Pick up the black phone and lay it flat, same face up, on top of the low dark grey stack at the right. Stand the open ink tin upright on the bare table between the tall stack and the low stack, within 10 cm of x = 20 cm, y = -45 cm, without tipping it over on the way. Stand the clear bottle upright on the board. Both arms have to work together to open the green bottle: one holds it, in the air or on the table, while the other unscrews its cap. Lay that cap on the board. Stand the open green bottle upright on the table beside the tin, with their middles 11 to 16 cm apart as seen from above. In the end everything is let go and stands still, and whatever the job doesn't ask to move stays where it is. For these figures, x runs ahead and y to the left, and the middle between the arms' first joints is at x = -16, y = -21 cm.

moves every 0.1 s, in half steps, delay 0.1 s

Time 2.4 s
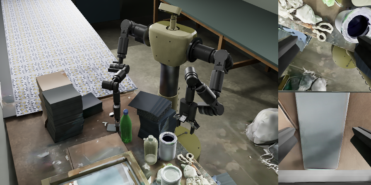C534 R464844641500600501502499600079e475761709 L566779559499600503424497565079e609746567

R512508492e507498496
R503502497
hold
hold
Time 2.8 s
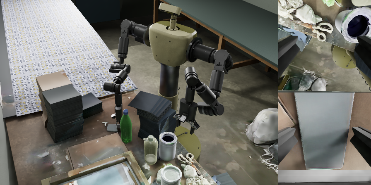C534 R466846640500600501504499600079e477761708 L566779559499600503424497565079e609746567

hold
R500502500
R500504500
R500504500
R500504500e480500505
Re476500506
R496502501
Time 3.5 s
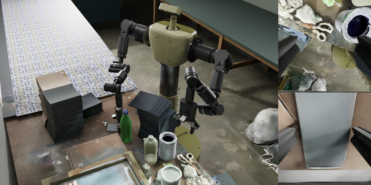C534 R467846639501600500505500600079e476760709 L566779559499600503424497565079e609746567

R499504501
R500506500
R500506500
R500504500e481498503
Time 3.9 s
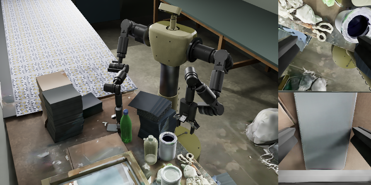C534 R467847639500600500505500600079e474760709 L566779559499600503424497565079e609746567

R500504500e479496503
R496504498
R499506499
R500506500
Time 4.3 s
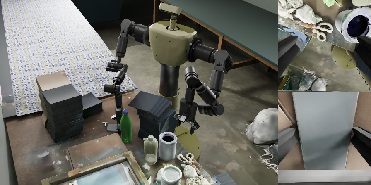C534 R467848639500600500505500600079e471760709 L566779559499600503424497565079e609746567

R500500500
R500500500
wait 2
R500494500
R500488500
R501492501
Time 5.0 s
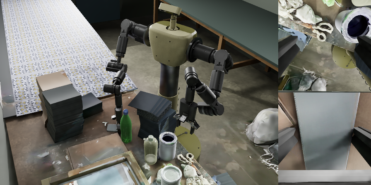C534 R467847639500600500505500600079e471760709 L566779559499600503424497565079e609746567

hold
hold
hold
R499500499500500500460
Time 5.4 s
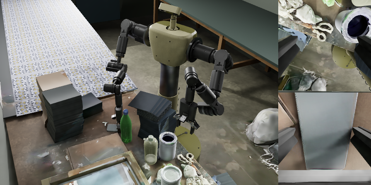C534 R467847639500600500505500600079e471760709 L566779559499600503424497565079e609746567

R500500500500500500460
R499500499500500500460
R500500500500500500460
R500500500500500500460
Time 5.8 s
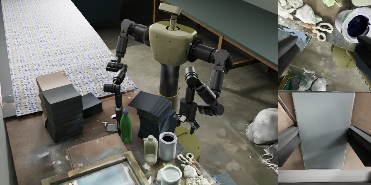C534 R467847639500600500505500600070e471760709 L566779559499600503424497565079e609746567

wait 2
R499474501
R497450503
R481430515
R465418530
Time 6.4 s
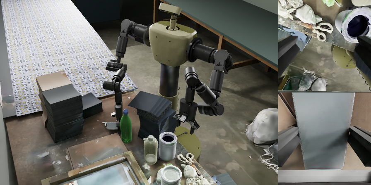C534 R466840640500600501505499600070e470760709 L566779559499600503424497565079e609746567

R450424540e444504524
R443428547e437500525
R444430546
R440432547
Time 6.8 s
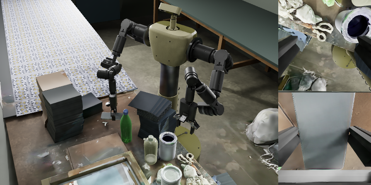C534 R456823649500600501505499600070e459760714 L566779559499600503424497565079e609746567

R441432548
R443432547
R451442539
R462456529
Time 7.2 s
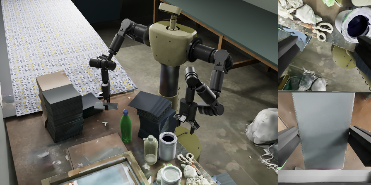C534 R444809659500600501505499600070e450758717 L566779559499600503424497565079e609746567

R481476515
R494494503
hold
hold
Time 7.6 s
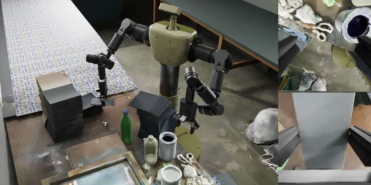C534 R440805662500600501506499600070e445757719 L566779559499600503424497565079e609746567

R490508507500498500490e492504510
R459528526500490500490e471512537
R424548553500482500490e447516570
R400562580500478500490e432516600
R388562600500474500490e428510617
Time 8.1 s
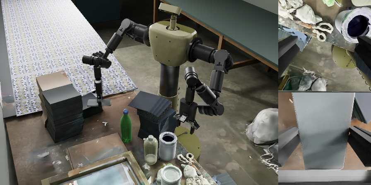C534 R429812669500600501495499600070e438759729 L566779559499600503424497565079e609746567

R386554609500474500490e431498623
R398540604501480501490e442488615
R424524586501484501490e459484589
R452512554500490500490e475488558
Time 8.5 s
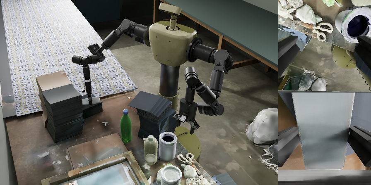C534 R407822690500600501476499597070e425759752 L566779559499600503424497565079e609746567

R483504520e490494522
R496500504
hold
hold
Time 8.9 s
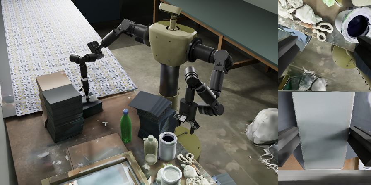C534 R402823696500600501474499597070e422757758 L566779559499600503424497565079e609746567

hold
R500502500
R500504500
R500506500
R500504500
R500504500
R499506501
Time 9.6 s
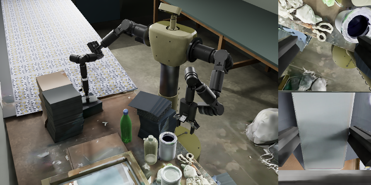C534 R402824695500600500474499597070e423758758 L566779559499600503424497565079e609746567

R500506500
R500504500
R499504501
R500506500
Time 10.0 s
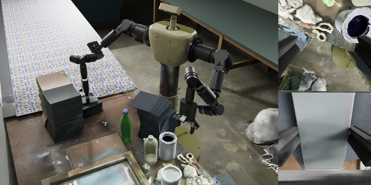C534 R402825695500600500474500596070e423758759 L566779559499600503424497565079e609746567

R500506500
R500506500
R500504500
R500504500
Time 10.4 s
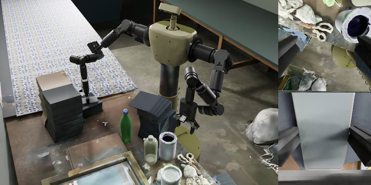C534 R402826695500600500474500596070e423758759 L566779559499600503424497565079e609746567

R500504500
R500506500
R500500500
R500500500
R500500500
R501498501
R501496501
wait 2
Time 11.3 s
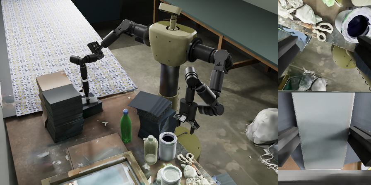C534 R402826695500600500474500596070e423758759 L566779559499600503424497565079e609746567

hold
R500502500500500500514
R500500500500500500509
R500500500500500500508
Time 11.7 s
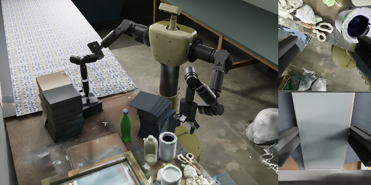C534 R402826695500600500474500596071e423758759 L566779559499600503424497565079e609746567

R500500500500500500506
hold
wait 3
R496478498
R493456498
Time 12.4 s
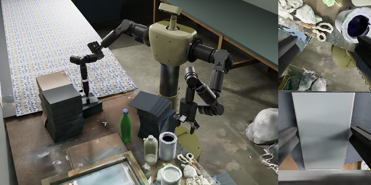C534 R403825696500600501473499596076e423758758 L566779559499600503424497565079e609746567

R489430497
R487412495
R487422495
R492440497
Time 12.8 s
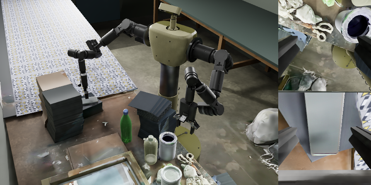C534 R401811695500600501473499596076e419753755 L566779559499600503424497565079e609746567

R496468498
R500494500
hold
hold
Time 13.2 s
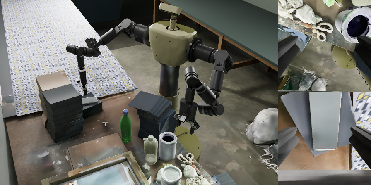C534 R400805694500600500473500596076e417749753 L566779559499600503424497565079e609746567

hold
L494502500500502503500e501500499
L479508500500510506500e506502500
L459514502499522511500e508504500
L439520504498530518500e516508499
L426524505497536524500e521510500
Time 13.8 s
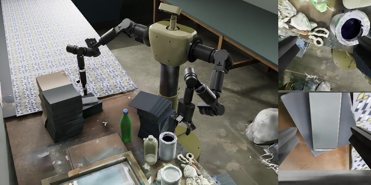C534 R400805694500600500473500596076e417749753 L559781560492600503433492574079e610747567

L418524508495542527500e523510501
L413522509492544529500e523510501
L409520510490546531500e525510501
L410514511487546531500e524508500
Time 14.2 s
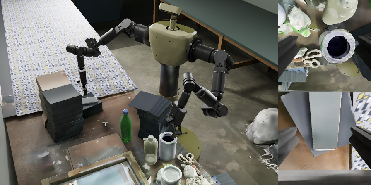C534 R400805694500600500473500596076e417749753 L540786561472596504464485592079e615749567

L417512513486544529500e524508500
L424508515485542528500e523508501
L436504513485536525500e520508501
L447502510488528522500e518506502
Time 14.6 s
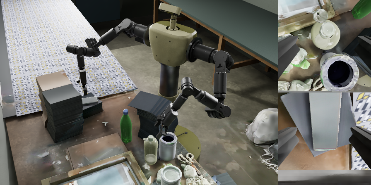C534 R400805694500600500473500596076e417749753 L523788564454588506499493600079e619750567

L464500508489520515500e514504501
L480500505494512508500e508502500
L494500503e503502500
hold
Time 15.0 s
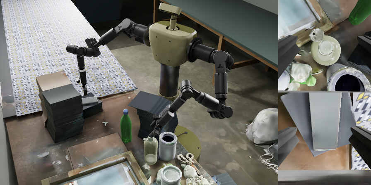C534 R400805694500600500473500596076e417749753 L516788566446584507513500599079e622751568

hold
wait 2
L500526500501496501500e507514510
L503574500504492499500e521540526
L507584502506492497500e521540529
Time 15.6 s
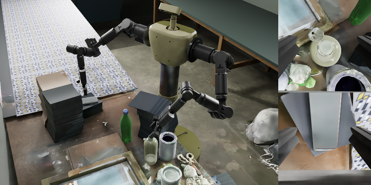C534 R400805694500600500473500596076e417749753 L516792565446584507511499599079e623753569

L504546502e513522515
L503510500
hold
hold
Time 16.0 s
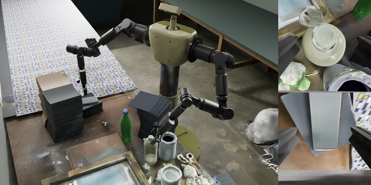C534 R400805694500600500473500596076e417749753 L517802566447584508508496600079e626758572

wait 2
L496496498500500500460
L493492495500500500460
L496494496500500500460
L499498499500500500460
L500500500500500500469
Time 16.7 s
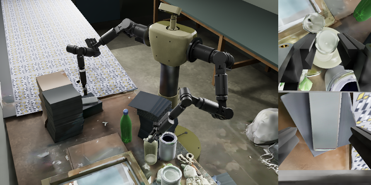C534 R400805694500600500473500596076e417749753 L516800565446584507509497600031e625757572

L500500500500500500470
L500500500500500500470
hold
L499472501
L496442501
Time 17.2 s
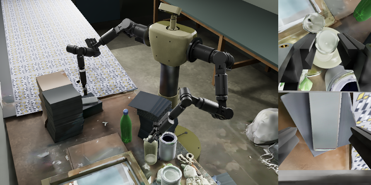C534 R400805694500600500473500596076e417749753 L517799565447584507508497600031e624756571

L473418500
L457408501
L443402503
L440408503
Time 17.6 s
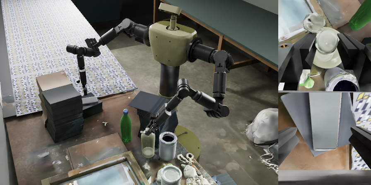C534 R400805694500600500473500596076e417749753 L510783565447584507508497600031e615748567

L449422503
L460438504
L480470502
L493488501
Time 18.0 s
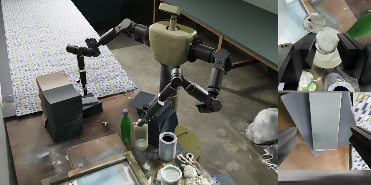C534 R400805694500600500473500596076e417749753 L500768566446584507509497600031e603738565

hold
hold
hold
hold
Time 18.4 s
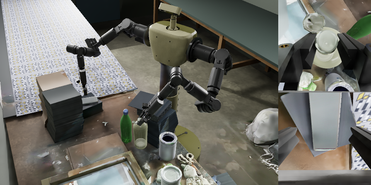C534 R400805694500600500473500596076e417749753 L500767566446584507509497600031e602737565

hold
L493504501500498500490e496500501
L473514506504494499490e483500508
L448528512509490498490e465500513
L425540519510484499490e451498520
L410548523509482498490e439496526
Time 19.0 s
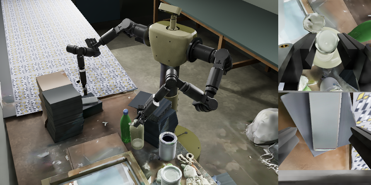C534 R400805694500600500473500596076e417749753 L493772568447585508502492600031e596737567

L401556525507480496490e428490533
L400562527506478495490e426486540
L400562529502480496490e423484546
L408558524496480498490e428482549
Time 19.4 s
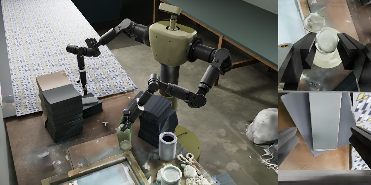C534 R400805694500600500473500596076e417749753 L472785573449586504485487598031e582735574

L410548523493482501490e431480552
L423540516490486501490e438478551
L431526514489488502490e447478549
L447516510490492504490e458480541
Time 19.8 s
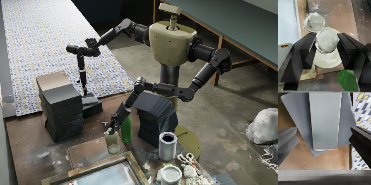C534 R400805694500600500473500596076e417749753 L455796577449586492472492596031e569731584

L459506508493494504490e469484531
L476502503494496503490e481490520
L493502501e494496508
hold
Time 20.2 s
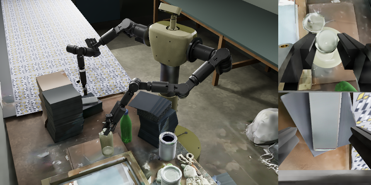C534 R400805694500600500473500596076e417749753 L448797578448584486468497595031e563728590

hold
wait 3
L500504500
L500506500
L500504500e496524520
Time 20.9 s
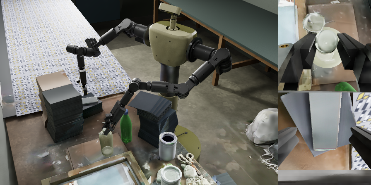C534 R400805694500600500473500596076e417749753 L447797578448584485469497595031e563728591

L500504500e496528522
L500506500
L500506500
L500506500
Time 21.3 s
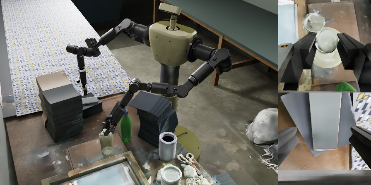C534 R400805694500600500473500596076e417749753 L447799578448584486468497595031e563732593

L500504500
L500504500
L500506500e497510511
L500506500e497510511
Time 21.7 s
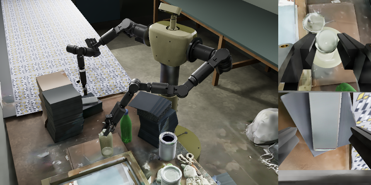C534 R400805694500600500473500596076e417749753 L447799578447584485469497595031e563732593

L501506501
L500504500
L500500500
L500500500
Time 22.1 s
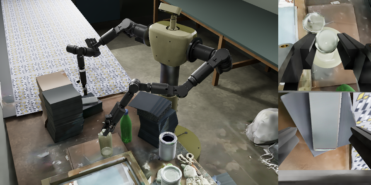C534 R400805694500600500473500596076e417749753 L446799578447583485469497595031e562733594

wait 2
L500500500500500500540
L500500500500500500540
L500500500500500500540
L500500500500500500525
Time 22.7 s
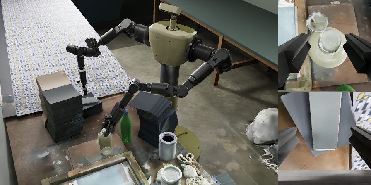C534 R400805694500600500473500596076e417749753 L446799578447583485469497595059e562733594

L500500500500500500510
hold
hold
hold
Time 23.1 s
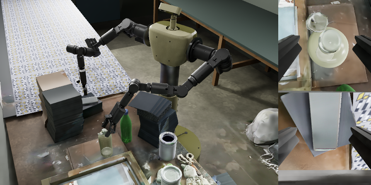C534 R400805694500600500473500596076e417749753 L446799578447583485469497595075e562733594

hold
L501472501500502500500
L504444502499504499500
L517444509495518494500
L526450517492530491500
L530464518492532491500
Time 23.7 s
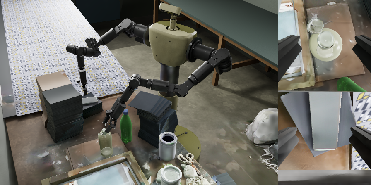C534 R400805694500600500473500596076e417749753 L449790580449585488479501598075e563730592

L530470521492532491500
L532474520491532490500
L530472518491534490500e500490494
L530472518491534490500e500490497
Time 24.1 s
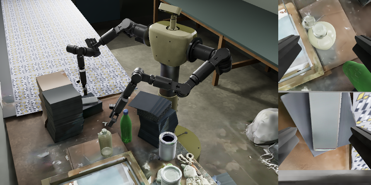C534 R400805694500600500473500596076e417749753 L456784584453588495504508600075e564726588

L530474521492532491500
L529476523492532491500
L530478521491532490500
L523484519492528491500
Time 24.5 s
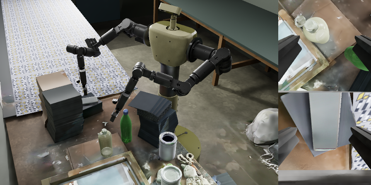C534 R400805694500600500473500596076e417749753 L462779589459591500530514594075e564723587

L519488518493526493500
L516490515495520494500e492498510
L516494518493522493500e491500514
L517496522493526493500
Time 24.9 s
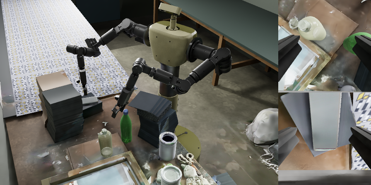C534 R400805694500600500473500596076e417749753 L466776592464593502548517586075e563719587

L515496519495520494500
L513498518495520494500
L516498521493524493500
L515498516493520493500
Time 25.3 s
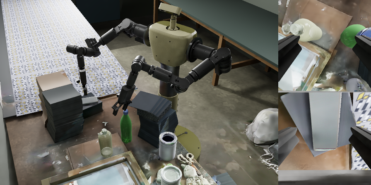C534 R400805694500600500473500596076e417749753 L470776596469595503563518575075e561718589

L513496518495520494500
L516496521493524493500e489500515
L515498519495522494500e491502517
L513498518495520494500
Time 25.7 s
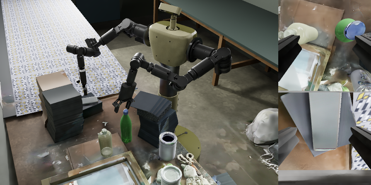C534 R400805694500600500473500596076e417749753 L473774601475597503576518562075e559716591

L515498516493522493500
L513500518495520494500
L508498512497510497500
L508498509497510497500
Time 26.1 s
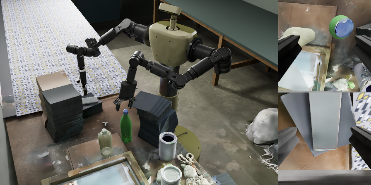C534 R400805694500600500473500596076e417749753 L476775603480598503585516550075e558715593

L509498513496516496500
L509498513496516496500e491504517
L508498512496514496500e492506515
L507498507497510497500
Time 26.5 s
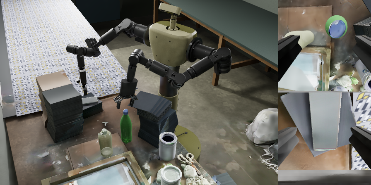C534 R400805694500600500473500596076e417749753 L477773606482598502590515540075e557714595

L507498507497508497500
L507498507497510497500
L505498509497510497500
L507500507497508497500
